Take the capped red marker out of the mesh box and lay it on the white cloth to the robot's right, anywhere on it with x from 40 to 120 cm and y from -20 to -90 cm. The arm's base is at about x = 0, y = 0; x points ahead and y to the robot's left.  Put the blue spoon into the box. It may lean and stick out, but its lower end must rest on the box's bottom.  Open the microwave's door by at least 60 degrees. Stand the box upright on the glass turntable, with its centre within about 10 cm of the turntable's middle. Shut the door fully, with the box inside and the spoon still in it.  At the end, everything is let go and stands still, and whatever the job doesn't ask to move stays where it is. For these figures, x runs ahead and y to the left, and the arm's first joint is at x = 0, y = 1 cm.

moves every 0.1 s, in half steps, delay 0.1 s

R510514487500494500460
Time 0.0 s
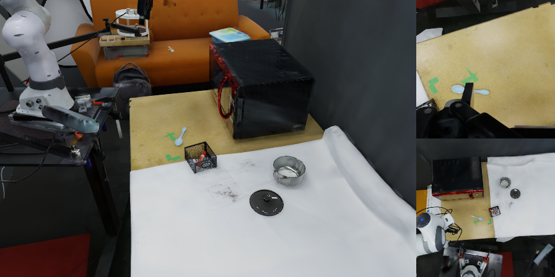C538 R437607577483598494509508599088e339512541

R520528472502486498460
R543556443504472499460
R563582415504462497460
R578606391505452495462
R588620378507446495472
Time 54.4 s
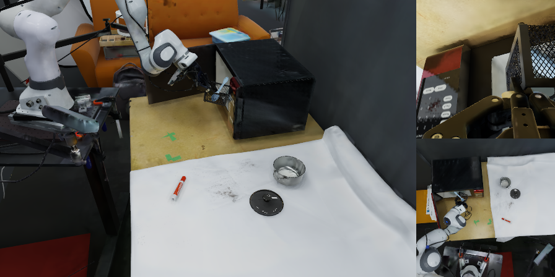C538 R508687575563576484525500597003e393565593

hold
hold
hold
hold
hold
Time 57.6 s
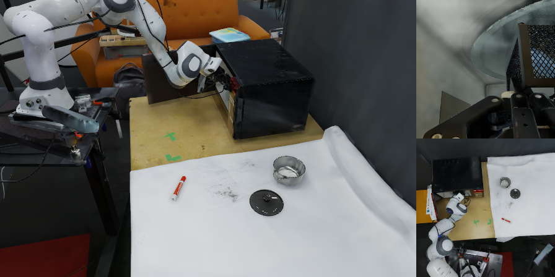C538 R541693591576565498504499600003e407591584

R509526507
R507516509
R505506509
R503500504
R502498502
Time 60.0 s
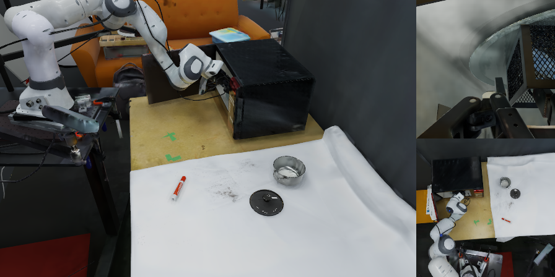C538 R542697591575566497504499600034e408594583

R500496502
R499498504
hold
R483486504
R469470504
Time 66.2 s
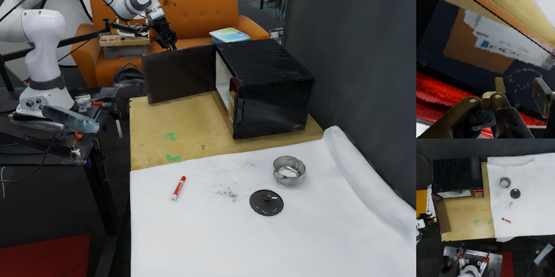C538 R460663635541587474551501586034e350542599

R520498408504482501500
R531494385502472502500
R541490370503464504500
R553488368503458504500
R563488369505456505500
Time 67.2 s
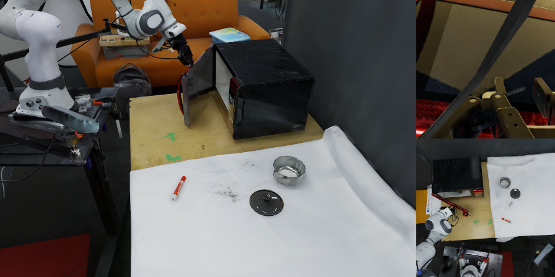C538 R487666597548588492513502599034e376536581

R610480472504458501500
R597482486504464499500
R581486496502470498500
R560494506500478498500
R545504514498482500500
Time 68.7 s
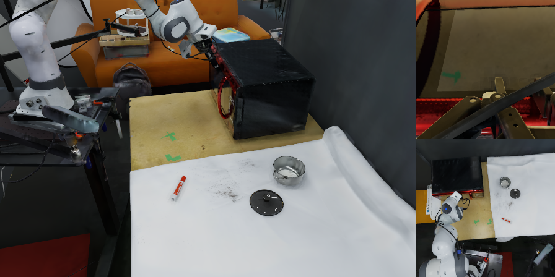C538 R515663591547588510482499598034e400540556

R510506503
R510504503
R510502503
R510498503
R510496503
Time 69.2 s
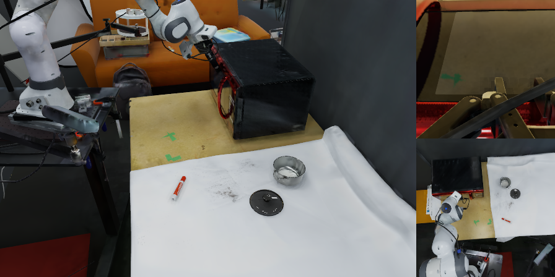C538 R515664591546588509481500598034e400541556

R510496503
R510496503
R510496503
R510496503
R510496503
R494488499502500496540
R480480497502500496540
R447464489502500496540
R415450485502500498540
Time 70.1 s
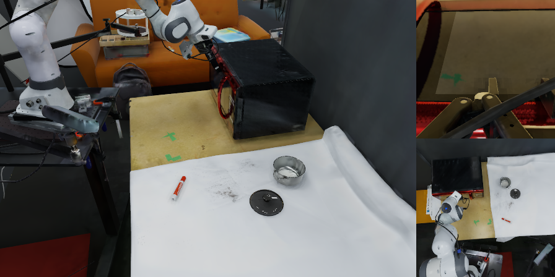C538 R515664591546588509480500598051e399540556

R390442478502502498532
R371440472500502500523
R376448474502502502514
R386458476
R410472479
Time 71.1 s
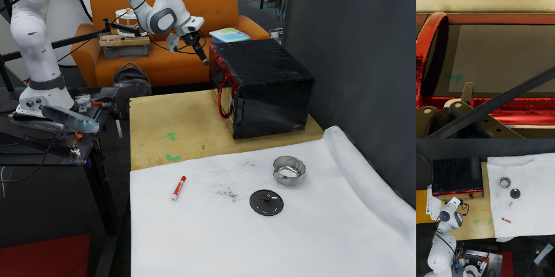C538 R501654589547588510479500598088e388529554

R455498490
R459504489
R465512490
R477516491
R489514495
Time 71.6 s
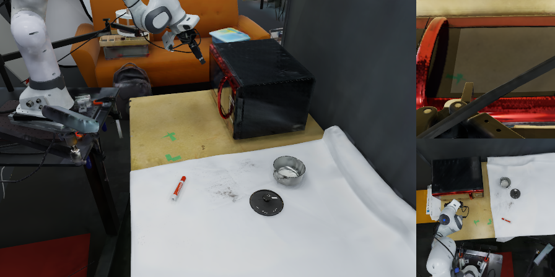C538 R497652588547588510480499598088e385526553

R498510498
R506506501
R508502503
R508502503
R508502503
R508502503
R508502503
R508502503
R508502503
R508504503
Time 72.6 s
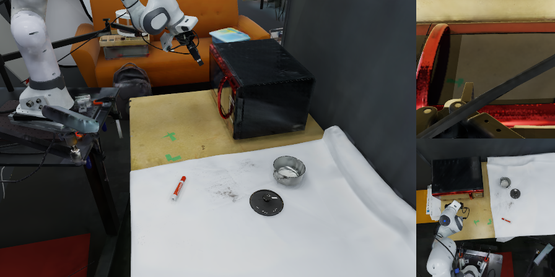C538 R495653587546588510480499598088e384526553

R506504501
R504504501
hold
hold
hold
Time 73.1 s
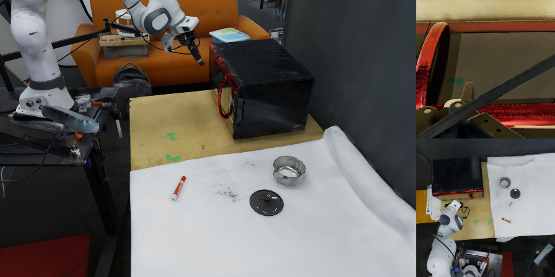C538 R496653587547588510480499598088e385527553

hold
hold
hold
hold
hold
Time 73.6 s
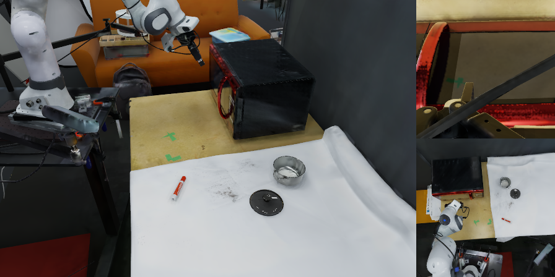C538 R496654587547588510480499598088e385527553

hold
hold
hold
hold
hold
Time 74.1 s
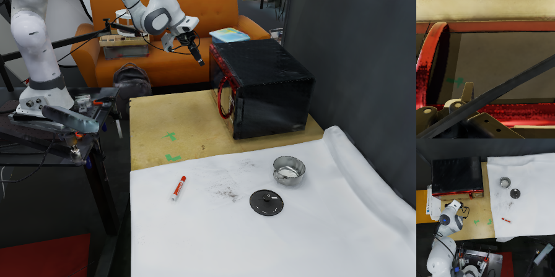C538 R496654587547588510480499598088e385527553

hold
hold
hold
hold
hold
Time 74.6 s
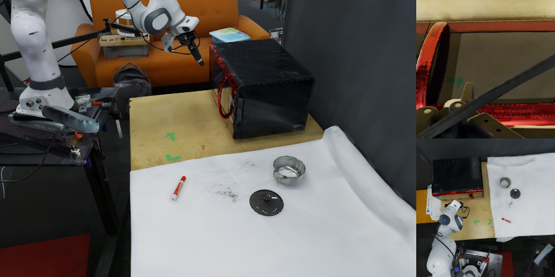C538 R496654587547588510480499598088e385527553

done
